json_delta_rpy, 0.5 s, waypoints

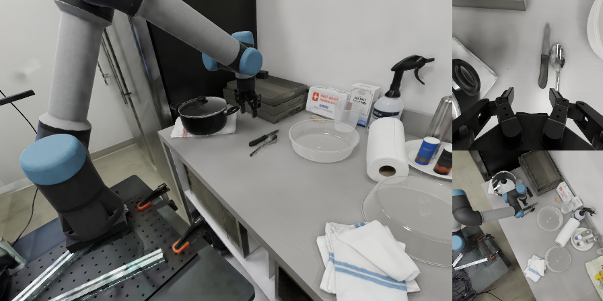R 629 185 140, 1 0 -100, 16 -99 0, 60. Camera 164 -550 545, 35 75 -56, 87 -49 -12

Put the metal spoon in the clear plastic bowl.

{"arm": {"position": {"x": 2.7, "y": -91.3, "z": -26.8}, "rotation": {"roll": -0.1, "pitch": 0.6, "yaw": 5.6}}}
